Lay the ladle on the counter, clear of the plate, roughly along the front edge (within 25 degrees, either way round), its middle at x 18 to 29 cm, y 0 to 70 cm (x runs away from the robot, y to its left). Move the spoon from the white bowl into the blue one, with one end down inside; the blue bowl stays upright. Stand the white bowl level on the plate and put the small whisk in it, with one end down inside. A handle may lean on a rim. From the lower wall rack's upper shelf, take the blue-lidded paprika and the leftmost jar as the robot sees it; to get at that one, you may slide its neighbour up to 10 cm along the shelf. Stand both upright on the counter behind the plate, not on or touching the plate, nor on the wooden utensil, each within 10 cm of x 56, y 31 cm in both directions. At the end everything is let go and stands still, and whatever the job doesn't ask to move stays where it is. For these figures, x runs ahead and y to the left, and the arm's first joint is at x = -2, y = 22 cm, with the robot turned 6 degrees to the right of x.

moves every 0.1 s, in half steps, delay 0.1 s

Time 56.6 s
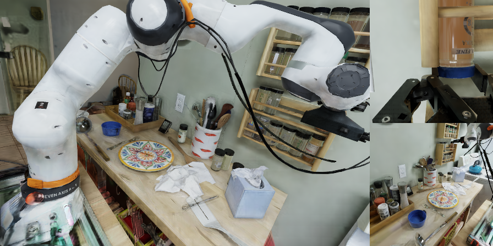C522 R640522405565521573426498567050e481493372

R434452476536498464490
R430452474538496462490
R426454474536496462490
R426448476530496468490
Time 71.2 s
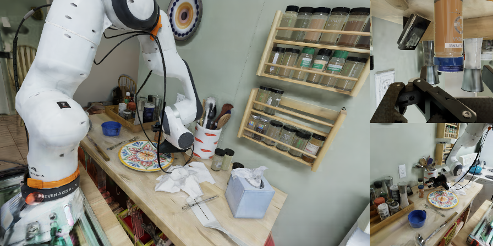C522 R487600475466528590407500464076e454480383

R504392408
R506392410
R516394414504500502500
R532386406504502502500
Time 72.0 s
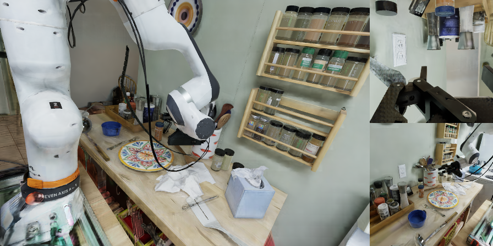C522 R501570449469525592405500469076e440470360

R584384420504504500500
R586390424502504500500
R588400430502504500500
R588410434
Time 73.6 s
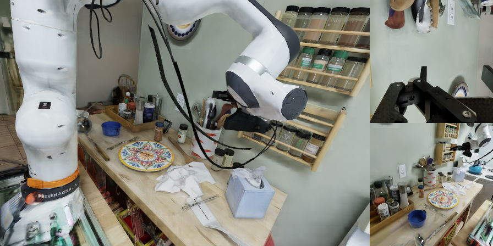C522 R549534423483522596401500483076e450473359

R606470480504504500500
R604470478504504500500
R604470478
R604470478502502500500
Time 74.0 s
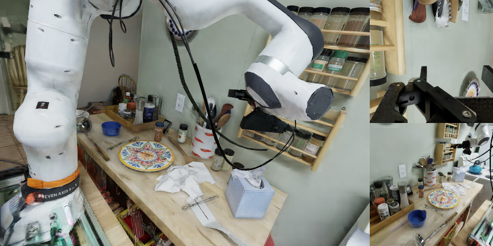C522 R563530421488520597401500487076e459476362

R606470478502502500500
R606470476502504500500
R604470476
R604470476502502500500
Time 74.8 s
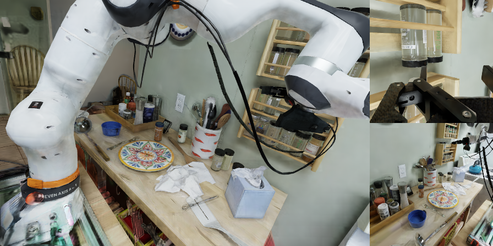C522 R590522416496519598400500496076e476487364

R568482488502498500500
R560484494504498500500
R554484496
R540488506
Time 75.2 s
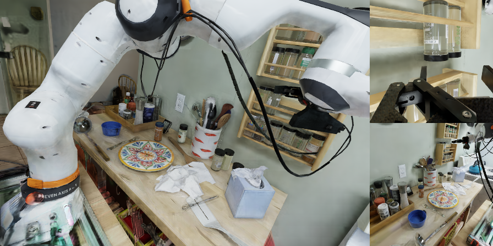C522 R599520415497519598400500497076e483493364

R526492512
R516494516
R512494514
R512492512
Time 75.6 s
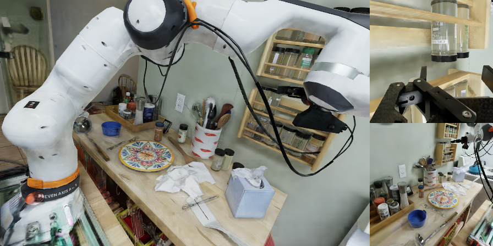C522 R601521418496519598400499496076e485496365

R512494512
R512494514
R512494514
R514494508
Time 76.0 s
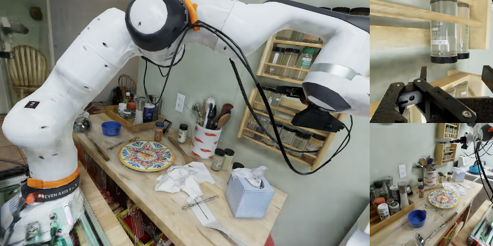C522 R600521420495519598400499495076e486496365

R516494504
R518492500
R518492498
R518492498
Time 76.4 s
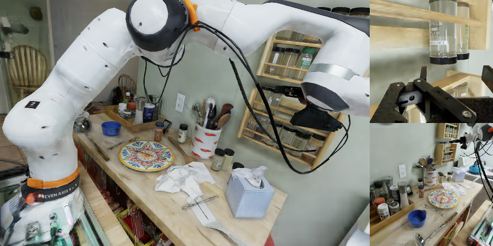C522 R600521421494519598400499494076e486497365

R516494496
R512496496
R506498494
R502500496
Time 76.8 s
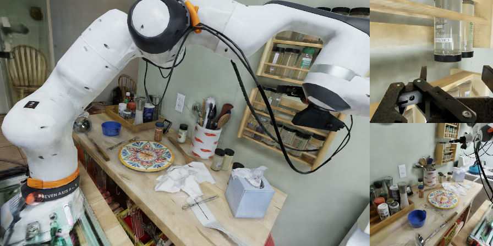C522 R602520421496518598400500495076e487497365

hold
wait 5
R498504526
R496510552
R496514574
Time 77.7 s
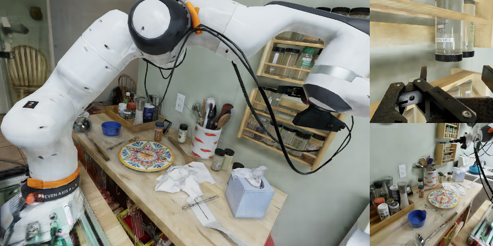C522 R602520422495517598400500495076e487498366

R496518588
R494518576
R496516560
R496510532
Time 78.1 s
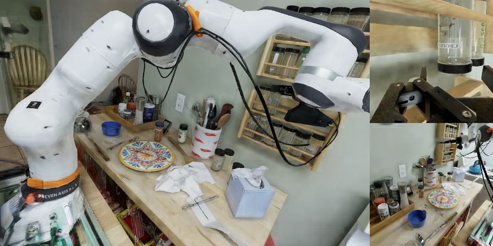C522 R602522435494518598400500494076e486498369

R498506512
R498504500
R498504496
R498504496500504502460
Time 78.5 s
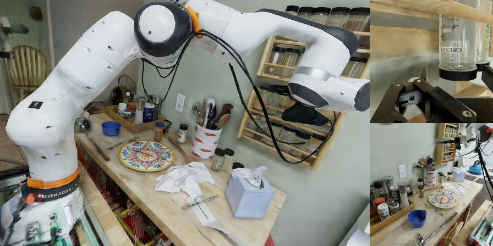C522 R602522437495518598400500494076e486498370

R498502496500504502460
R496500498500504500460
R494498500500502500460
R494496500500502500460
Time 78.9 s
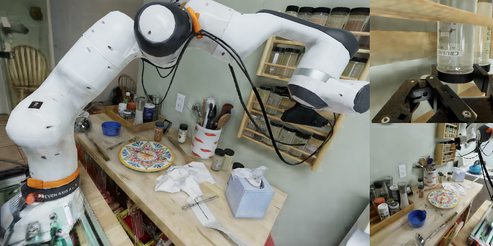C522 R602523436496518598400499496050e486498370

R494496500500500500460
R502494494500506498460
R514494486500510498460
R528494474500522498490
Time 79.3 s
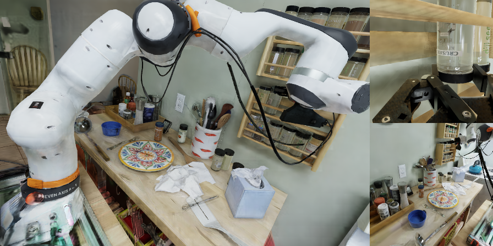C522 R603523436498518598400499498050e485496371

R538494464500532498490
R542494460502538498490
R542494458502540498490
R532496464502532496490
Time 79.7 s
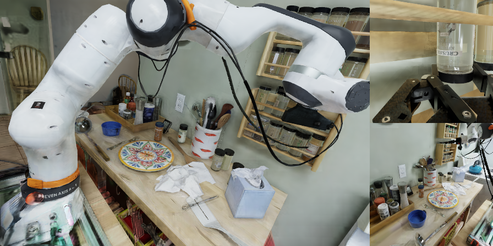C522 R610523430516519597401498516050e481493371

R526498472502526496490
R514498484500514494490
R506498492500506494490
R502498498500502494490
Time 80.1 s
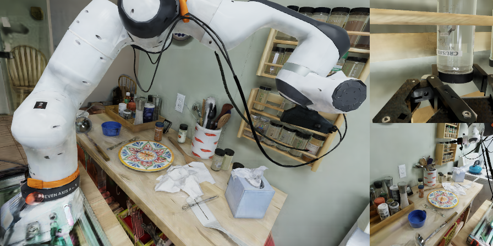C522 R613523427526518595404497527050e478490371

R502498500500500494490
R502496502500500494526
R502496502498500494526
R502496502498500494526
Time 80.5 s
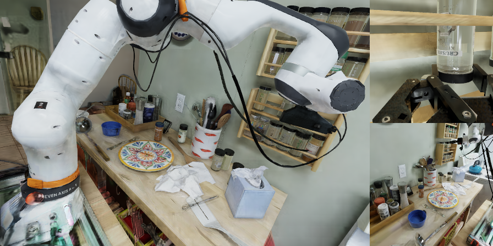C522 R613523427527518595404498528057e477489371

R502496502500500496519
R494494474500498498509
R486492446
R468486434496502500500
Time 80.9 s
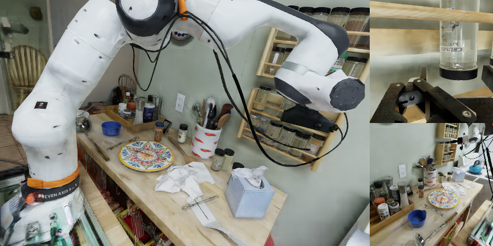C522 R613522425528518594404500529076e476488370

R448476436494504502500
R424472464490508504500
R410470492486512506500
R408482530486516508500
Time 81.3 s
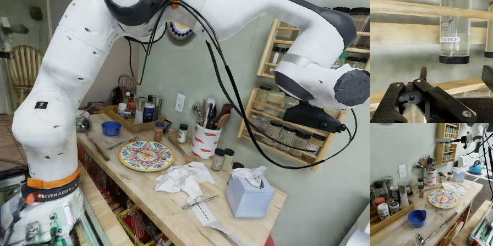C522 R609518416534521592406501534076e469483368

R408492556488514508500
R414504564490512510500
R426510558492510510500
R440510548492508510500
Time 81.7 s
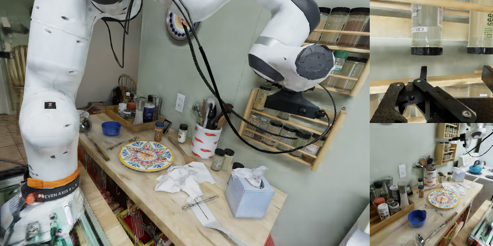C522 R598517425540526588409502541076e456475365

R458506528494506508500
R468502520496504508500
R474500518496504508500
R478500518496504508500
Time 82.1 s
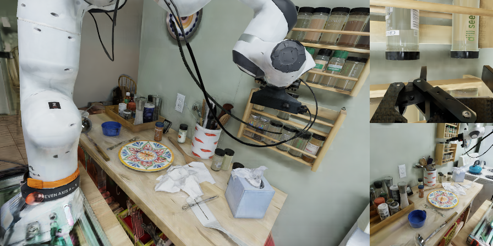C522 R593518430543528586410502544076e450473364

R480500520496504506500
R480498520496504506500
R482496518496504506500
R484496518496502506500
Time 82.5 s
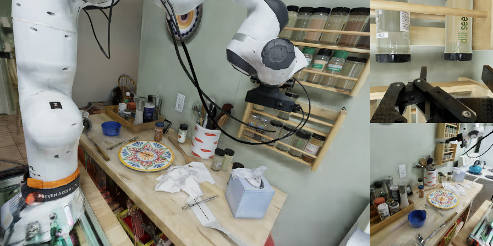C522 R590519432544529585411502546076e448472363

R484494516498502506500
R488494512498502506500
R492494508498502506500
R496494504
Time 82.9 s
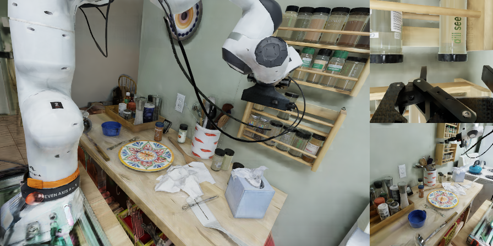C522 R589519434545530584412502547076e446472362

R498494504
R500494502
R500494504
R500494504
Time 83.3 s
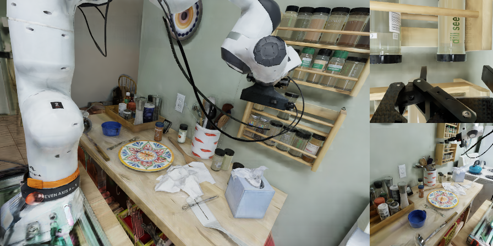C522 R588519434545530584412501547076e446472362

R502494502
R504496500
R506496498
R508498498
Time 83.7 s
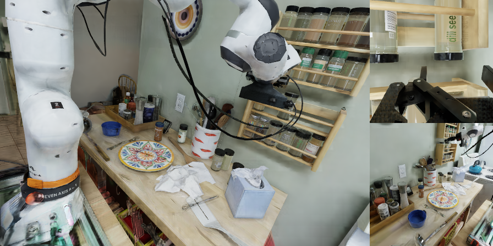C522 R588518435545531584412500547076e446472362

R506500498
R506502500
R504502502
R504504502
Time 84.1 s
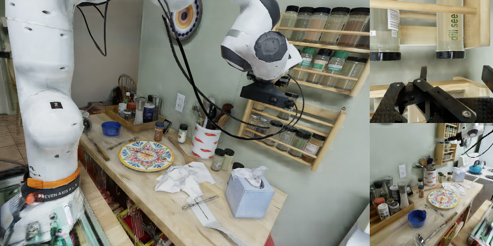C522 R588518434545531584412500547076e446472362

R504504502
R512512522
R522520540
R532524556
R540526566
R540520558
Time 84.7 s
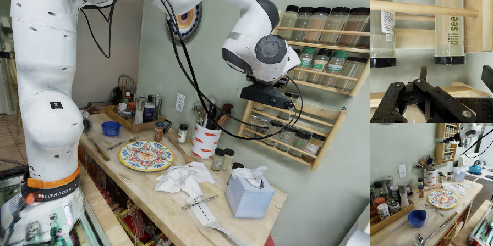C522 R590521440543532584411500546076e449473365

R536514548
R528506530
R520498516
R512492508
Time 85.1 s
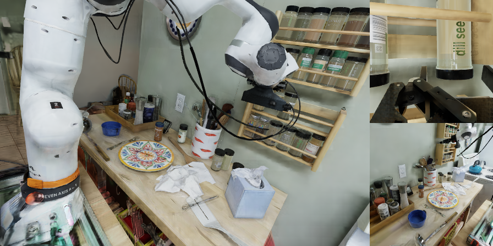C522 R593524445543533584411500545076e453475370

R508490504
R506490502504504498460
R504494504502502498460
R502498502502500498460
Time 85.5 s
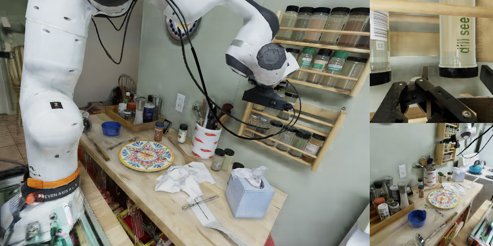C522 R594523446544532584412499547062e454475370

R500500500500500498460
R502502498500500498460
R502502498498500498460
R500486488508500490460
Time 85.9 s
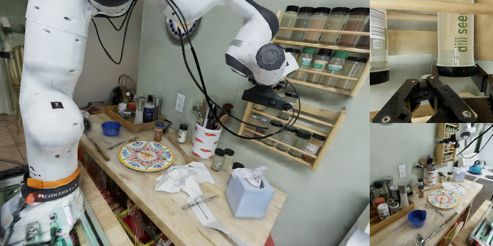C522 R594522446544531584412499547050e454475370

R500472480516500484460
R496464466524498478490
R490462456528496474490
R480460452534494470490
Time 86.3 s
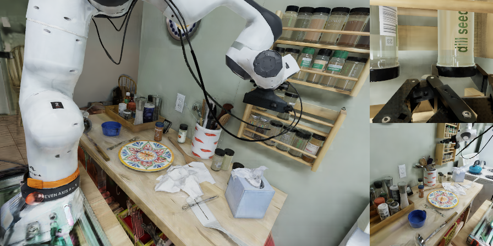C522 R597521443548521585413502549050e454475370

R472462452538494468490
R462460456540494466490
R454458458540494466490
R448448462534494470490
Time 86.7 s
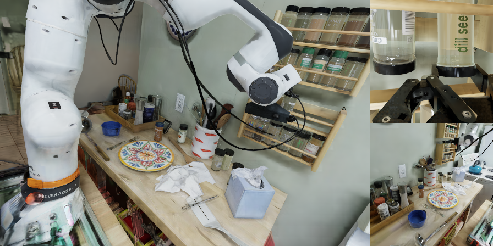C522 R596519436550500587413506550050e454475368

R446438462528494474490
R440430466520494482490
R434428466514494488490
R434440472510496494490
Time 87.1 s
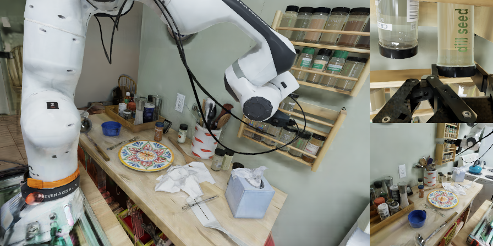C522 R593515432549488586414509550050e453474365

R436452478506494496490
R440466482502494498490
R444478484498494500490
R448482484496494500490
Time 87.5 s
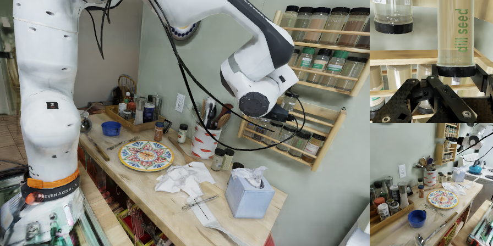C522 R589510430549486586414509550050e448472362

R452484486496496502490
R458482490
R462484492
R466484496
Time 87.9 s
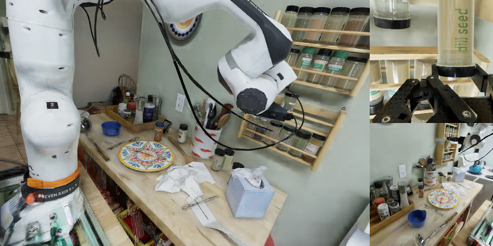C522 R587510428549487586414509550050e446472360

R468488500500494500490
R470488500500494500490
R470488500500494500490
R472486500
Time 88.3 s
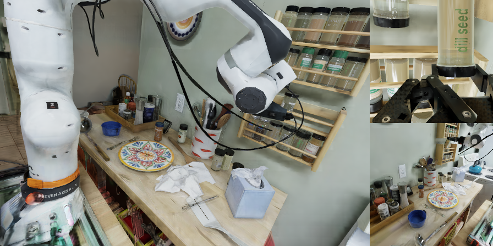C522 R586510428549488587414510550050e445471359

R478488500
R486492498
R496498498
hold
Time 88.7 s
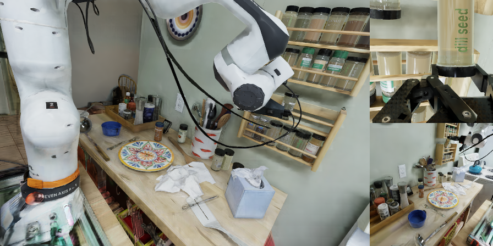C522 R583508428547487587413510549050e443471357

R504504502
R504502502
R506502502
R506502502
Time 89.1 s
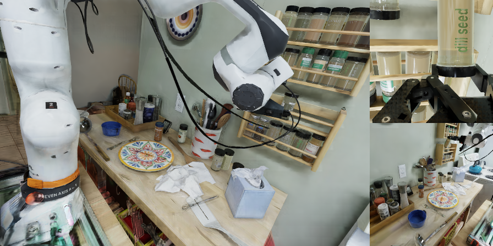C522 R582508428547487587413509548050e442471357

R506502502
R506502502
R506502502
R506500502
R506500502
R504496502
R504496500
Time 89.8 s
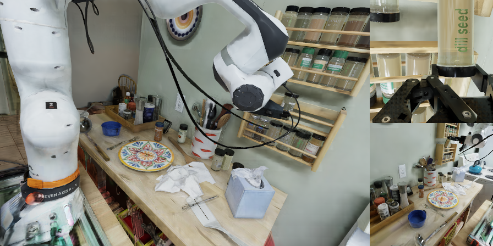C522 R583508428547488587413509548050e443471357

R504496500
hold
hold
hold
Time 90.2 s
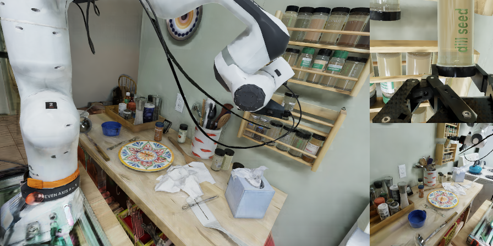C522 R583508428547487587413510548050e443471358

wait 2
R472500488496494508490
R444502478490486514490
R420500468486482518490
R400496460486480518490
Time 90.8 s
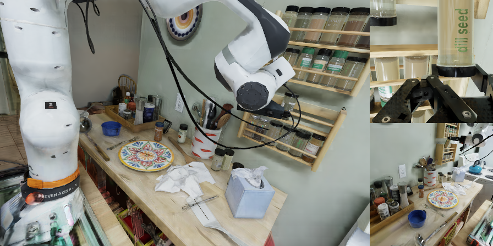C522 R580510427543494590410507543050e441470356

R390500464488480518490
R384510472490478516490
R386524486492478512490
R388536496492476508490
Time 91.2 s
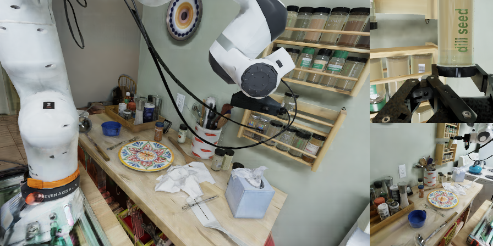C522 R568510423533504594406502533050e434469351

R394548506492476506490
R396554512492476504490
R400554516494476502490
R400554516494474500490
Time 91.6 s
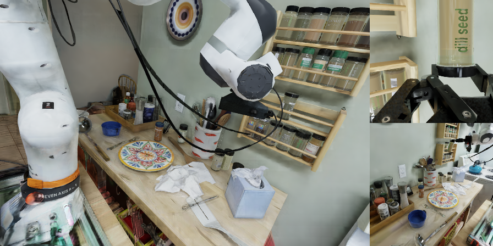C522 R555519425521510597402500521050e431469348

R402552516494474498490
R402552516494474496490
R404550516494476494490
R402550516494476492490
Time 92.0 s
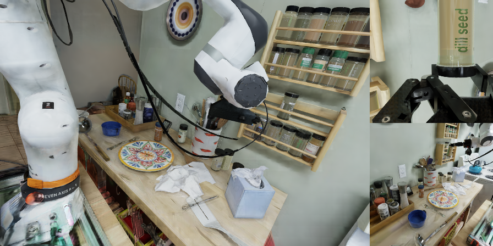C522 R544527428507514599400498508050e430469348

R402550520494476492490
R402552524494476492490
R406552528496476492490
R408554530496476492490
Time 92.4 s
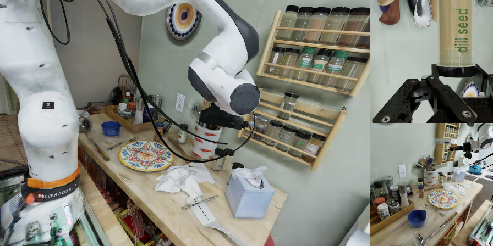C522 R533536431496518598400497496050e430469348

R412556532496478492490
R416558534496478492490
R422562538496480492490
R426566540496480492490
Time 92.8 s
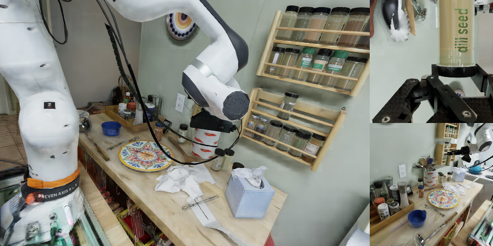C522 R522544435486521597401497486050e431469349

R430570542496480492490
R434572544496482492490
R438574546498484492490
R442574548498484492490
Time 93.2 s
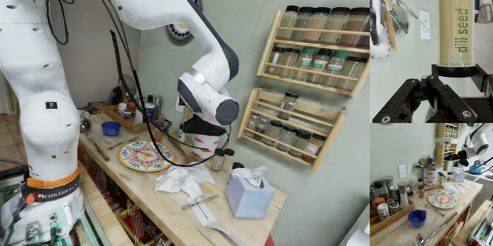C522 R513554441477524594403497477050e434469352

R448576550500488492490
R454574554500490492490
R456576558502492492490
R460578558500492490490
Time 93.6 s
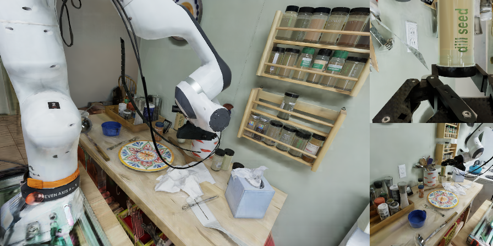C522 R506564447470525592405496470050e439470357

R460580558500494490490
R462582558498494490490
R466582560498496490490
R470582562498496490490
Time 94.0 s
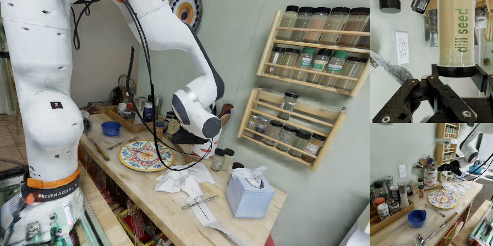C522 R500575455466525591406496466050e445472365

R476578566498496490490
R482578570498496488490
R488576576498498488490
R492576578498500488490
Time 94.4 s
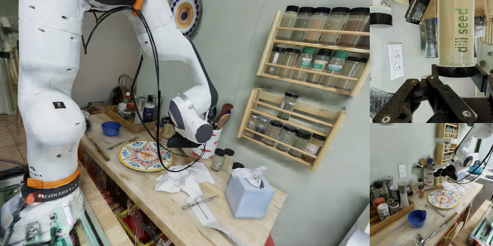C522 R495585464464526590407496464050e450475373

R494574582500500490490
R498570578500500490490
R500556560498500490490
R502552552498502490490
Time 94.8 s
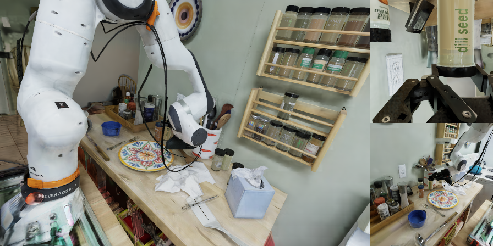C522 R494594474463525589407496463050e455479382

R504544546498502488490
R504538542500504488490
R502534538498502488490
R500528528498502490490
